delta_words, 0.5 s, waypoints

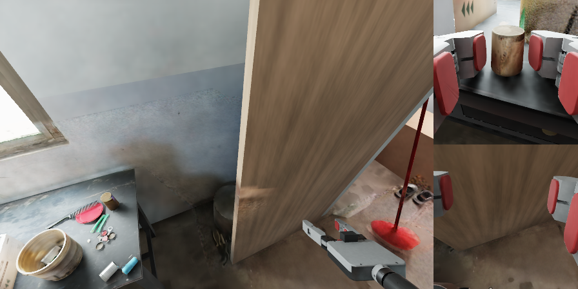R 409 734 308, 0 67 74, 100 -1 1, 106. L -604 814 82, -62 22 75, 77 0 64, 52. Base. Camera 838, 0 70 72, 100 0 0

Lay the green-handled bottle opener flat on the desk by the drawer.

R right 0 tipaway 0 L left 2 near 3 tipaway 0 open 1 B500500500
